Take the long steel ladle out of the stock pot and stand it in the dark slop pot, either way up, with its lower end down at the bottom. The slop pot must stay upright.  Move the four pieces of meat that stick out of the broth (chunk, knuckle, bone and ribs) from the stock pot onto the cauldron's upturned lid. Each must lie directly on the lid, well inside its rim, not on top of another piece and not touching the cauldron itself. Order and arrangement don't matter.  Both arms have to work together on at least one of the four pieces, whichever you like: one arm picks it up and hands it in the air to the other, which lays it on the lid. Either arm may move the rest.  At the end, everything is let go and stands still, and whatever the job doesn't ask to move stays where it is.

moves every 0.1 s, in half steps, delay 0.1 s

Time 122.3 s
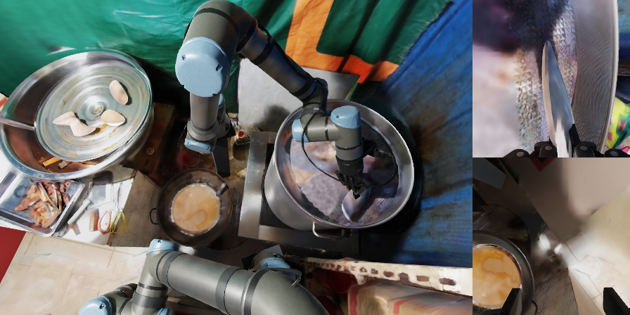C569 R421728214500600500430500429076 L602695291535575443540434437011

L420404502499516497490
L403416490499520497490
L399424486498522499490
L395428484500522500490
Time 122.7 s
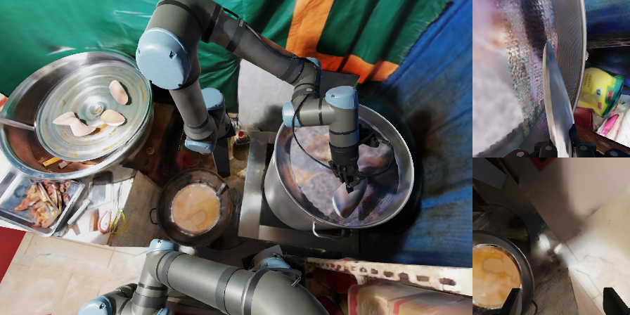C569 R421728214500600500430500429076 L587678291529574440532433433011

L395428484500522500490
L395424484500522500490
L398424483500524500490
L397424485498524499490
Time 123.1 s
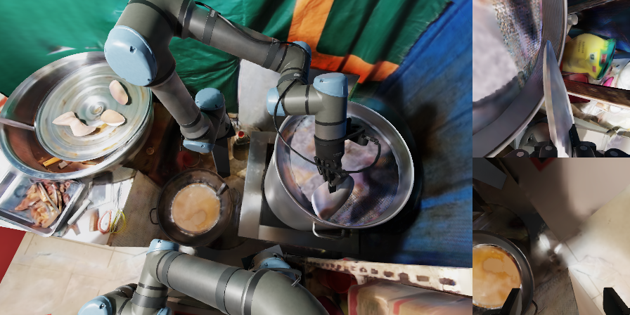C569 R421728214500600500430500429076 L568666288520575436523433429011

L397426485498524499490
L395426484498522499490
L395426484500522500490
L395426484500522500490
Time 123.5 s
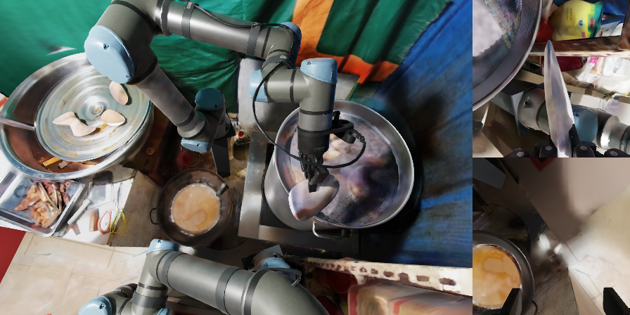C569 R421728214500600500430500429076 L549652285510574434512433427011

L397426485500522500490
L397426485500522500490
L396426487500524500490
L394426486498524499490
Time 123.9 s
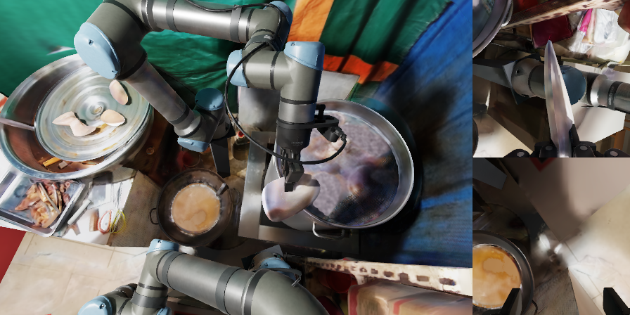C569 R421728214500600500430500429076 L530639283500574433502433426011

L395426484498524499490
L395426484498522499490
L397426485500522500490
L394428486500522500490
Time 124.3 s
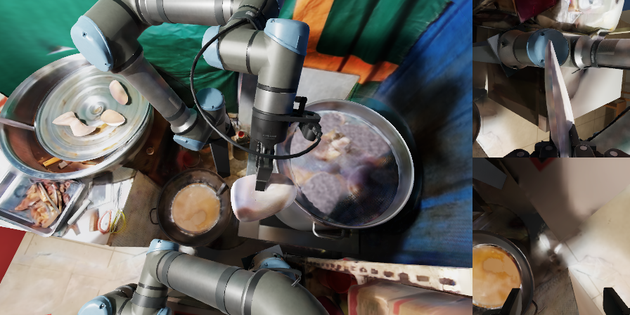C569 R421728214500600500430500429076 L511626280490574433491433426011

L394428486500524500490
L396430487500524500490
L399428486500522500490
L397428485500522500490
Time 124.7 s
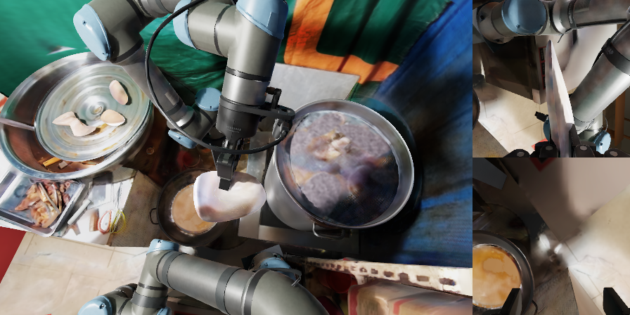C569 R421728214500600500430500429076 L492612277481574436480433429011

L396428487500522500490
L396430487500524500490
L396430487500522500490
L396430487500522500490
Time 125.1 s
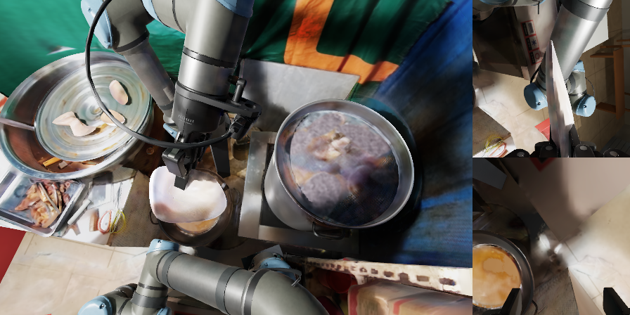C569 R421728214500600500430500429076 L472599275472574439470433432011

L396428487500522500490
L398428488500522500490
L396428487500522500490
L396430487502522501490
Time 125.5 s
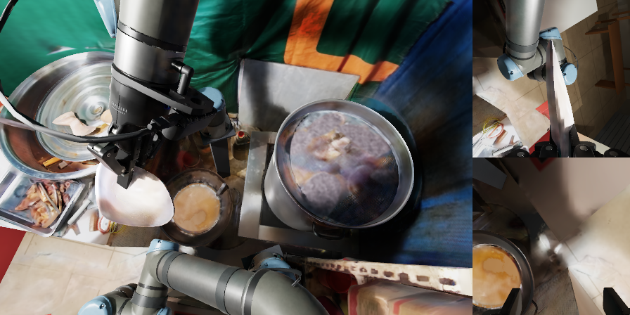C569 R421728214500600500430500429076 L453586272463574444461433437011

L396430487502524501490
L435456492500514500490
L475482497500506500490
hold
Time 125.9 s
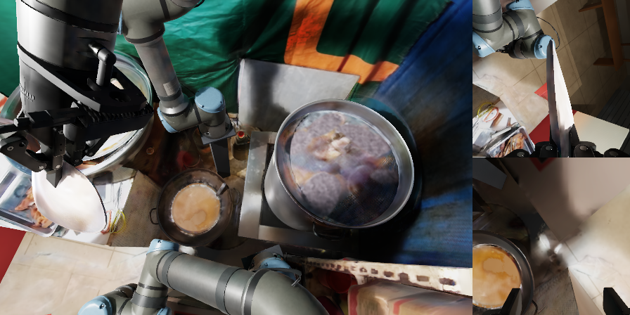C569 R421728214500600500430500429076 L438575270457574449454433442011

hold
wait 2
L493502497500502500490
L477512492499508502490
L451530482499516502490
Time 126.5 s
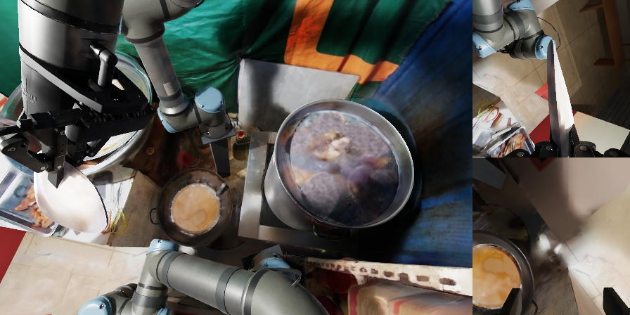C569 R421728214500600500430500429076 L437576270456574449453433442011

L421548474499526502490
L389566473499534502490
L360582479499542502490
L330600491499548502490
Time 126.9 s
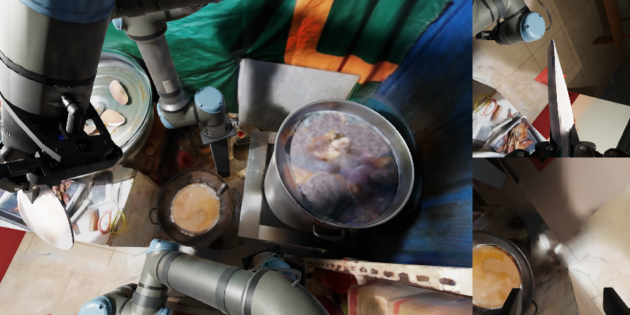C569 R421728214500600500430500429076 L422585265447573457445432452010

L302616509499552502490
L278632536500556504490
L260646569500560504490
L251656609500564504490
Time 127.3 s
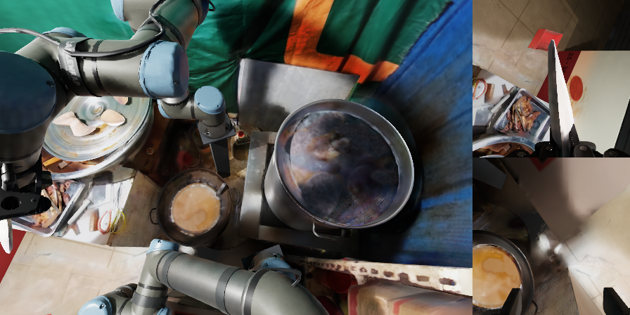C569 R421728214500600500430500429076 L385607268435572477434430473010

L340602582501542503490
L345608611501544503490
L332628653501550503490
L350614642501544503490
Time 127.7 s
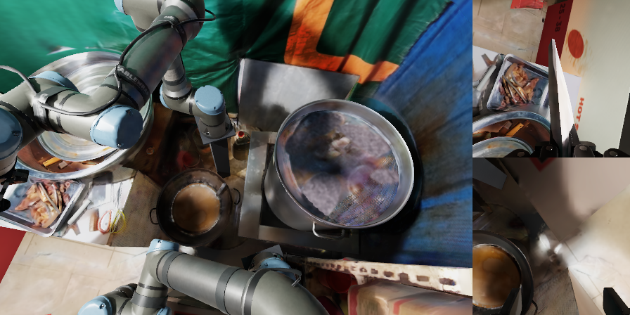C569 R421728214500600500430500429076 L351629287429570499430429494010

L370610660501542503490
L371626700501548503490
L388612684504542502490
L417606688501540503490
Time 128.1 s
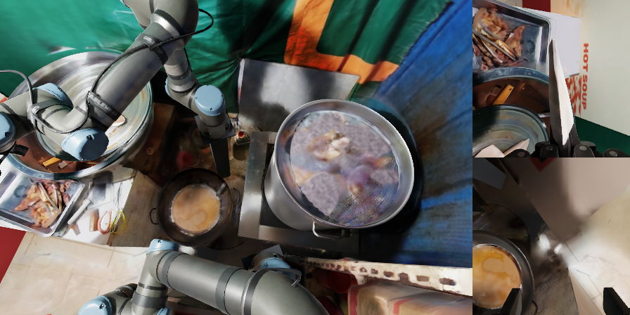C569 R421728214500600500430500429076 L324652321431569521432428515010

L429616723501546503490
L440602704501542503490
L468592692502536501490
L484598709501538503490
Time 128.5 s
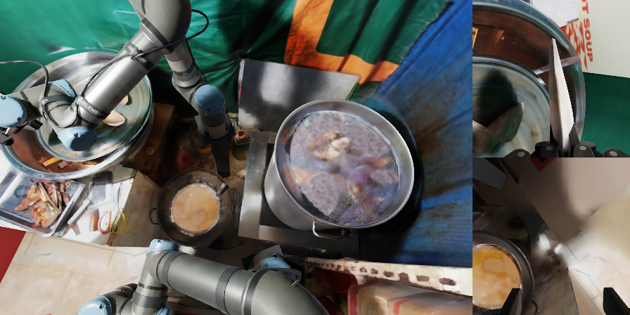C569 R421728214500600500430500429076 L312670356437568538439427531010

L489586689504534502490
L506574666503532504490
L520574670501532503490
L535594717502540501490
